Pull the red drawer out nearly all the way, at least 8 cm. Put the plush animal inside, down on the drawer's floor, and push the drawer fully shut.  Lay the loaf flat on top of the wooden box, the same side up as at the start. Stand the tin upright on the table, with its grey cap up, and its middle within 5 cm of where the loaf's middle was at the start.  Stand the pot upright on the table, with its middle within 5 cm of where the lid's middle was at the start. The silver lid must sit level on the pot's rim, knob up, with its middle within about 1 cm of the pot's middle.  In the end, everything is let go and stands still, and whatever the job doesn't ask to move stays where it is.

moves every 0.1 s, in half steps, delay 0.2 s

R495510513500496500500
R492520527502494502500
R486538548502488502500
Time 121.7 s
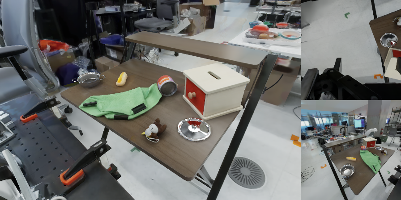C536 R492489311532594489459524588088e366404267

R484550566504484503500
R486546560504486503500
R485550564505484503495
R484550568505484503495
R480556576505482503500
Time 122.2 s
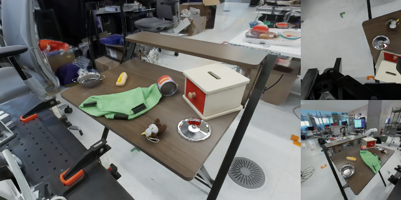C536 R490496320531595491452523584087e369403268

R486542558504484503500
R486544560505484503500
R485546564505484503500
R481554574505480503500
R486542558504484503500
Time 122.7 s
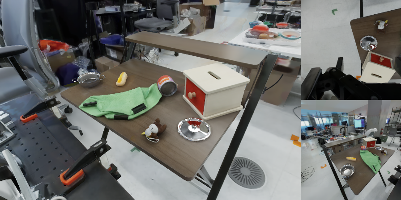C536 R487505331530595496444521580083e375402271

R485546562504484503495
R485548564505482503495
R482554576505480503500
R486544558505484503500
R486546560505484503500
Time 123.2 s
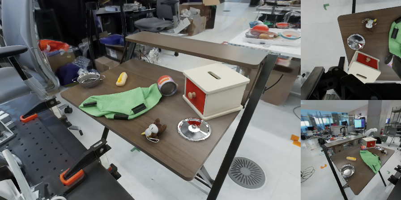C536 R483514343528596500436519574078e381402275

R487548565505482505500
R483552574505480505500
R488540561504484503500
R489542565504484503500
R492544570504482503500
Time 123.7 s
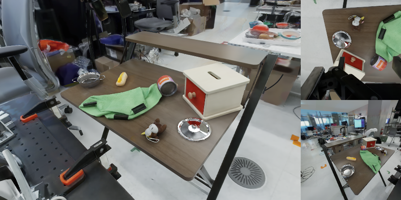C536 R478524354526597505428516567078e388402281

R490550580505480503500
R495540566504484503500
R494544568503484505494
R495546575503484505494
R491552584505480505500
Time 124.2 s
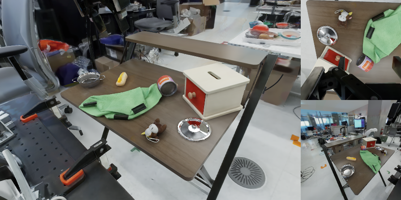C536 R475532365523597509421513560074e395404289

R494542568505484503500
R494544570505484503500
R495546573504484503500
R491552582505480503500
R494542568504484503500
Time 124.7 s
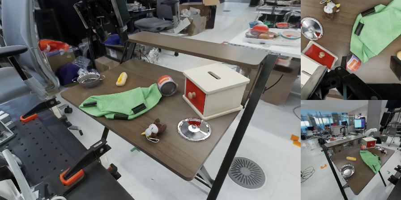C536 R472540374520597512416511553072e402406296

R493546572504484503495
R493548576504482503495
R491552584505480503500
R494542568505484503500
R496546571505484503500
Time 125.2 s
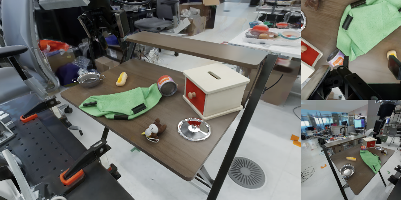C536 R469549386517597516411508544067e409411304

R495548575505482503500
R491554584505480503500
R494544570504484503500
R493548572504484503500
R494550578505482503500
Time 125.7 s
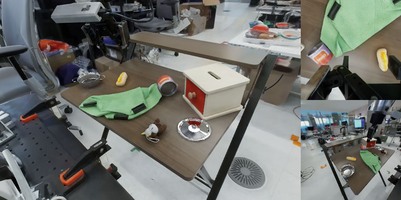C536 R465558397513597519407505535067e415417312

R491554586505480503500
R496544571506484501500
R495548573506484501493
R495550576506482501493
R491552582506480501495
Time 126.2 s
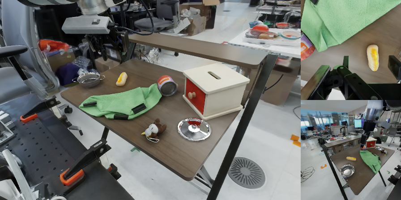C536 R462567408508597522404502526062e421426320

R496544571504484501500
R497540565504486501500
R501534557504486501500
R499530553504486499500
R501526547502488498500
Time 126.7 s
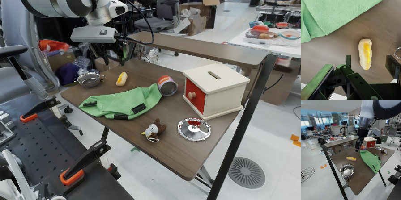C536 R459574418505597524402500519060e425433326

R502522541502490498500
R503518535502490498500
R502516531502492500500
R502514529502492500500
R503512527502492500500
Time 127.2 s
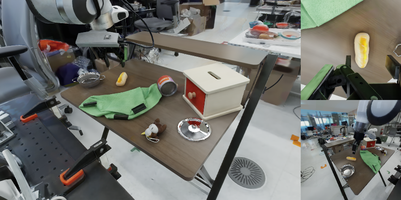C536 R458578423503597525401500515060e427438329

R503512525500492500500
R504508519500494498500
R505506515
R506502511
R506500509
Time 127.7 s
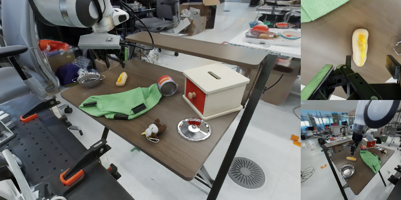C536 R458580426502597526401499513060e428441330

R507500507
R507500507
R505500505
R504502503
hold
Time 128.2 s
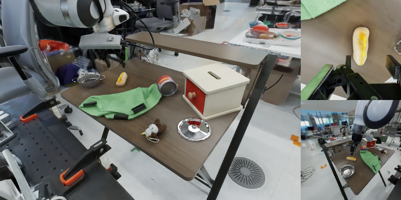C536 R458580427503596526401500511060e428442331

hold
hold
hold
hold
R502520511500500500492
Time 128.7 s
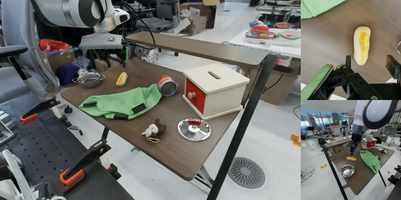C536 R459580427503597526401500511060e428443331

R504542519500500500492
R507560526500500500492
R509568526
R511566525
R514552523
R512540521
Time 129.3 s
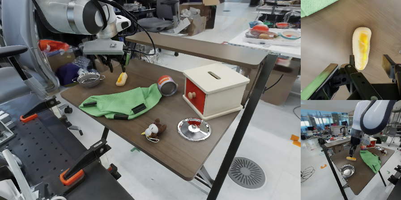C536 R458589430502597525401499510049e429449334

R512532519
R511526515
R510522512
R510522510
R508520510
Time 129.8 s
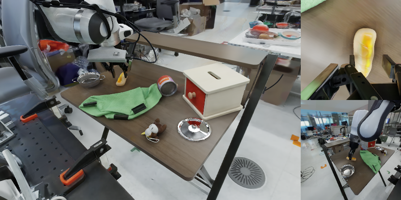C536 R459595432502597525401499510049e430455337

R509520508
R509516508
R509510506
R509504506
R507502504
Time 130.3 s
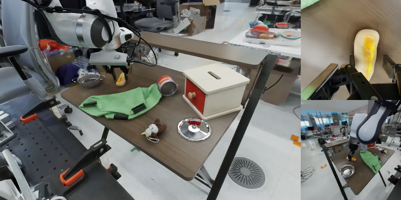C536 R459598433502597525401499510049e430458338

R507500504
R506502501
R506502501
hold
hold
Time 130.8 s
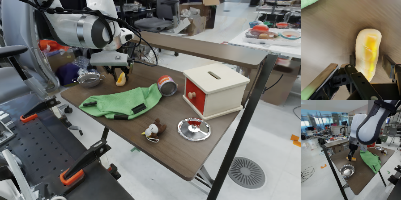C536 R460598433503597525401500510049e430459339

hold
hold
hold
hold
R498498500500500502460
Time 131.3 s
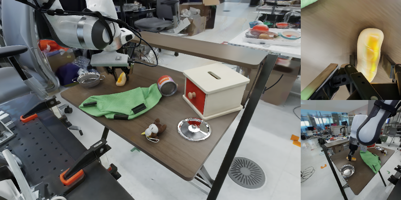C536 R460599434503597526401500510049e430459339

R498498500500500502460
R498498500500500502460
R498498500500500502465
R498498500500500502472
R498498500500500502473
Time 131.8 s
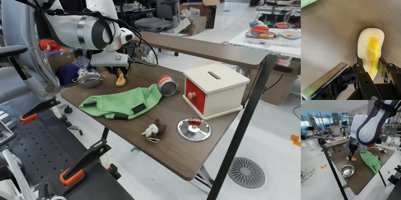C536 R460599434503597526401500510027e430459339

R498498500500500502473
hold
hold
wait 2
R503482495
R506462493
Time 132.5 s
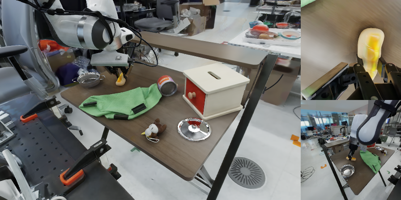C536 R460598434502596526401500511027e431458338

R515428489
R518400483
R519376475
R515366468
R505400466
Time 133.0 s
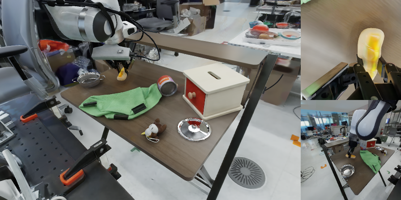C536 R464588435502596527401499512027e431454335

R495438466
R488474471
R484494476
R486498481
R489494483
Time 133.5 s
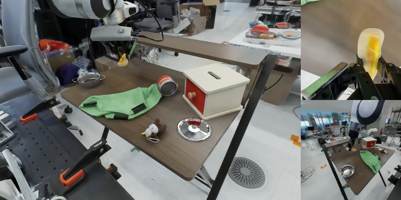C536 R466577433503596526401500511027e431444330

R492492488
R498490491
R501492496
R502494498
hold
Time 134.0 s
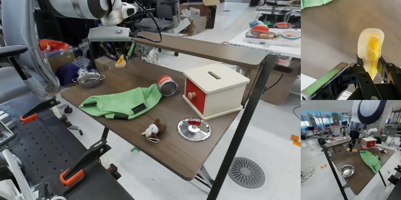C536 R464576431502597525401499510027e430443330

hold
R502504502
R504504503
R504504503
R503504505
R501504504
R499504504
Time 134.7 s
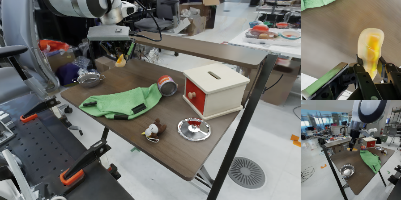C536 R464575431502597526401499510027e430442329

R499504504
R522500492
R545494479
R568488467500502500490
R584482458
R588476457500504500490
R563476472
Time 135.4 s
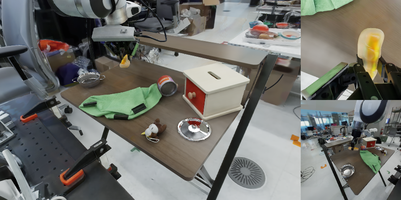C536 R472575426503597526401501511027e433442327

R557474473
R557474473499502504490
R566472467
R557474471
R562474468497502505490
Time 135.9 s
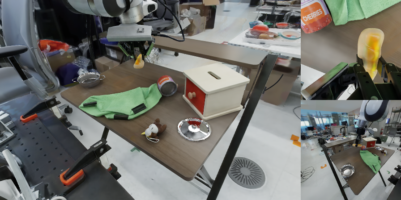C536 R488572419506596527401502514027e437442321

R564472466497502505490
R571472463497502505490
R559474471
R561476470
R563476470499502506490
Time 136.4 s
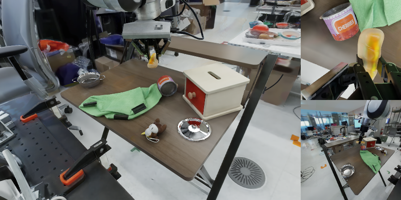C536 R501569411506596526401502515027e441442316

R572476468
R561480474
R564482474
R569484473501502506490
R577486471501502506490
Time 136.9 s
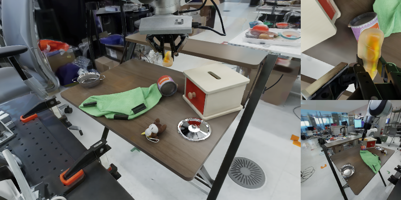C536 R513565404506597525401502517027e444442311

R566490479501502506490
R570494478501502506490
R572496476501502506490
R581496474503502507490
R570498479503502507490
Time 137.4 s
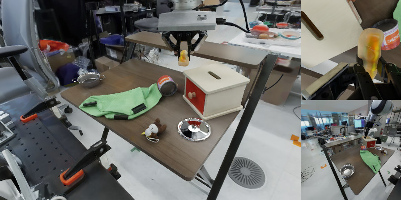C536 R525563397507597524402502518027e447444308

R574500476503502505490
R577502475503502505490
R579504473503502507490
R572504476501502506490
R559516483501502506490
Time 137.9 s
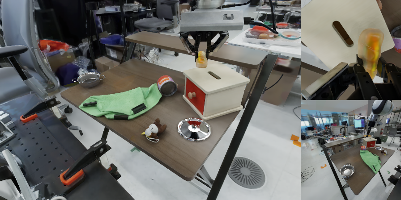C536 R539563389507597525402502520027e451450306

R547526491
R536532495
R529532496
R527528495
R526522493
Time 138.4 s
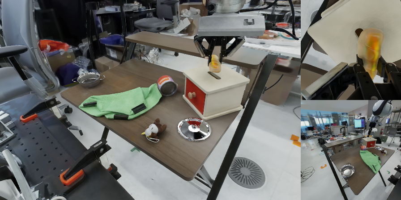C536 R546567387507597525402501520027e454456305

R524518493
R524516491
R522516490
R520514490
R516512491
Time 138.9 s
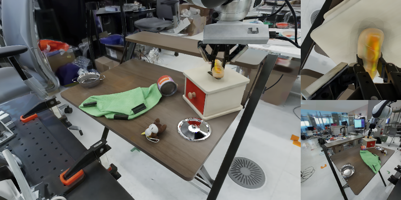C536 R548569387506597525402501520027e456460305

R514508493
R512504492
R509502494
R509502494
R507502493
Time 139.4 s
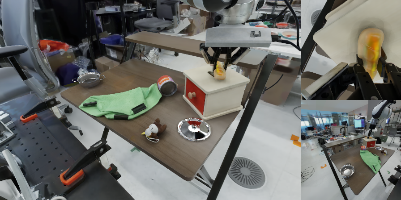C536 R549571386506596526402501520027e456462305

R507502495
R507502497
R504502499
hold
hold
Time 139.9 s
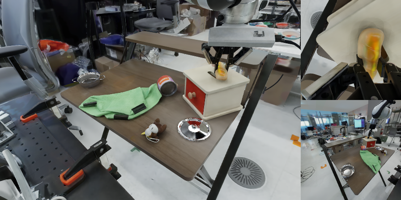C536 R550571385505597525402500521027e457463305

R498498502
R496498501
hold
hold
hold
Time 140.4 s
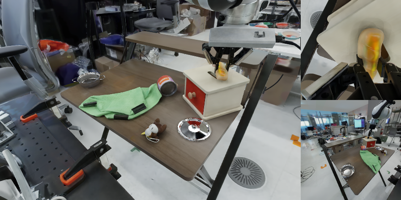C536 R550571386505597525402499521027e457464305

hold
hold
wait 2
R496500499500502500525
R498500500500502500525
R498500500500502500525
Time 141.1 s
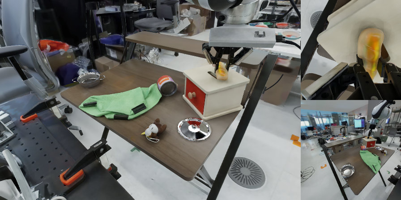C536 R550571386505597525402500520027e457464305

R500498500500502500516
R500498500500502500506
hold
hold
hold
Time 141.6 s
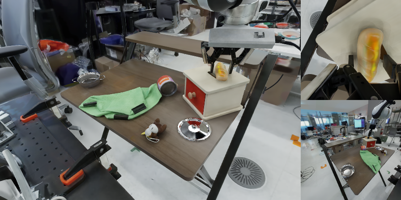C536 R550571386505597525402499520052e457464305

hold
hold
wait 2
R497476485
R494454468
R467442473502492498511
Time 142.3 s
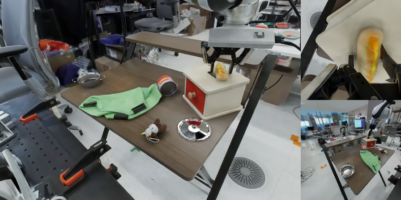C536 R550571386505597525402499521052e456462304

R440438484504486499511
R432452494504482499508
R420474512504478499505
R417494528506476499505
R414506540507474497500
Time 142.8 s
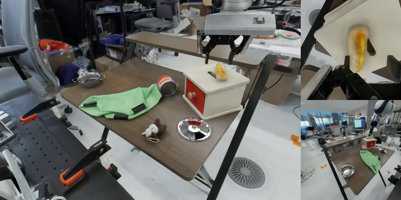C536 R543561384504596527401499516065e455452301

R414512544509472498505
R417512544509472498505
R422512543509472498500
R425520538509474496500
R428528534509474496500
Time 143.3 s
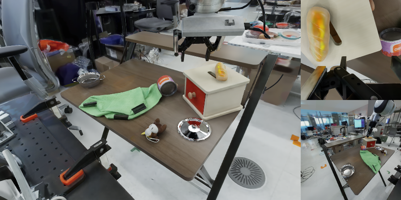C536 R526564394499595532400499501074e452448300

R435534530507476495500
R455526519505480497500
R468526516505484497508
R479528514505486497508
R483530515505488495506
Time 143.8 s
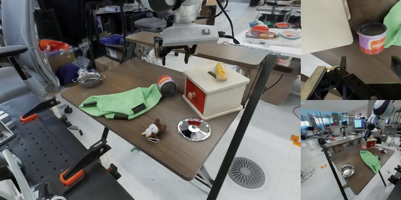C536 R513569400495594534401499488076e452447301

R487532516507488495500
R491530514507490497500
R495526515507492497500
R499524514505492497500
R501522515505492497500
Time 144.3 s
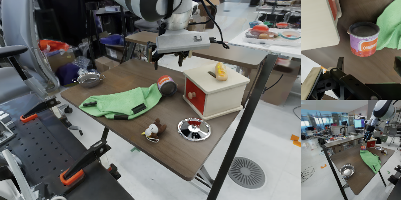C536 R508573401494593535401500483082e452448301

R501522515505492497500
R501522515505494497500
R505518513505494497500
R508514512505496497500
R512510513505496497500
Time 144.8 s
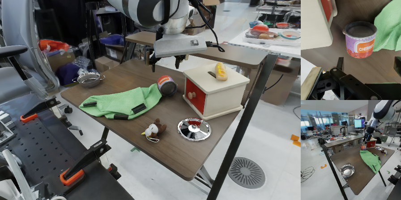C536 R506575401493593535402500481082e453449301

R512510511
R512510511
R512510511
R513508509
R511506508
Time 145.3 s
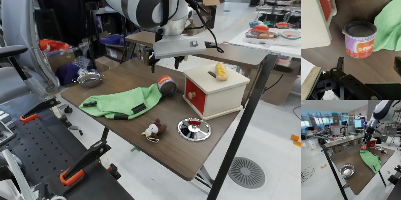C536 R506576402493593536402501480082e453450301

R511504506
R509500506
R505500505
hold
hold
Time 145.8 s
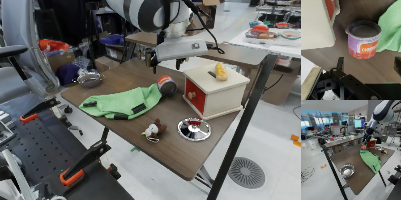C536 R507577403494592538402502479082e454451302

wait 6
R499500496
R499500496
R500522502
R500546510
R500562512
R503570515
R509564516
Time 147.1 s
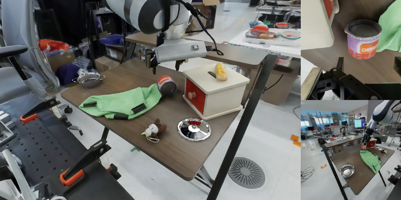C536 R506581404492593537402500479082e455455303

R514548513
R516538513
R516530511
R516526509
R514526509
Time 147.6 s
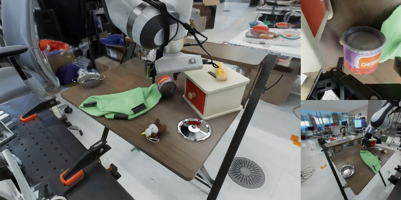C536 R505589405491593536402499479082e456461305

R513526507
R513526507
R513524507
R513518507
R513512505
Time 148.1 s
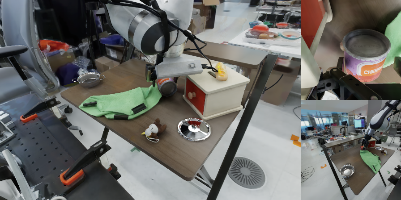C536 R505593406491593536402499479082e456464307

R513508505
R512506502
R512506502
R512506502
R508506502
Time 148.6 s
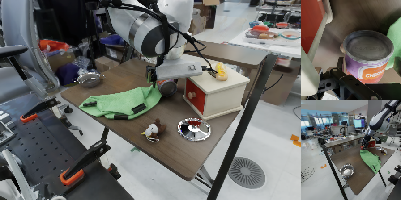C536 R506594406492593537402500479082e456465307

R506504501
hold
hold
hold
hold
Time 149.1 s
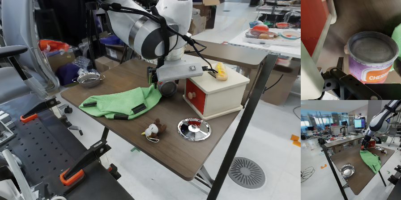C536 R507595407494593537402502479082e456466308

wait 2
R498500500500500502460
R498500500500500502460
R498500500500500502460
R498500500500500502460
R498500500500500502460
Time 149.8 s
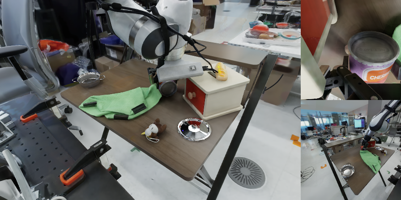C536 R507594407494593537402502479064e456466308

R498500500500500502460
R498500500500500502460
hold
hold
hold
hold
